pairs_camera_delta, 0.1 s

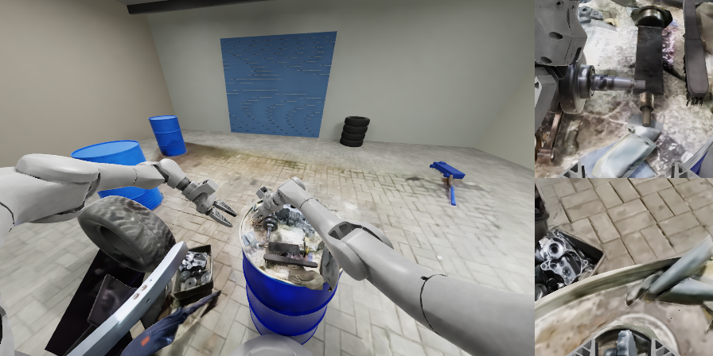R -59 211 879, -44 47 77, 68 -38 62, 31. L -163 189 705, 69 65 32, -9 51 -85, 54. Base. Camera 669, 0 -86 -51

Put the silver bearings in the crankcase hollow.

R: position x=+0 y=-3 z=-1 rotation rx=+0.2 ry=+0.1 rz=+0.1 grip=+1 | L: grip=+2 | base forward=+0 left=+0 turn_left=+0.0
